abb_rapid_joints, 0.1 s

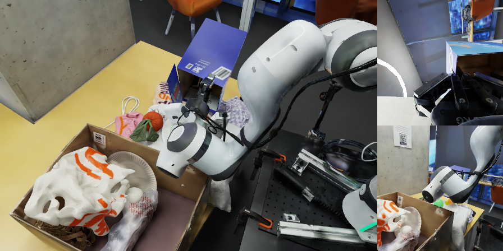R joints -11 42 33 -108 -98 56 62, 581 -115 415, 2 -98 19, 16 -18 -97, 7. Camera 371 536 1010, 26 -57 -78, -91 -41 0
MoveAbsJ [-11.1,41.7,33.0,-107.6,-98.2,56.1,61.8], vmax, fine, tool0;
g_MoveTo 7.4;

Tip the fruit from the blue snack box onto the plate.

MoveAbsJ [-11.9,40.4,33.7,-108.5,-97.1,57.7,60.9], vmax, fine, tool0;
g_MoveTo 0.0;
